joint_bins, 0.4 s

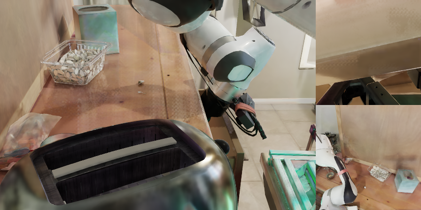R joints 6 61 -60 -140 121 115 -130, 267 -399 134, 47 -9 -88, 21 98 1, 57. Camera 323 518 702, 2 -89 -45, -100 -3 0

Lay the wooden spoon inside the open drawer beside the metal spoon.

128 129 129 128 130 127 128 198
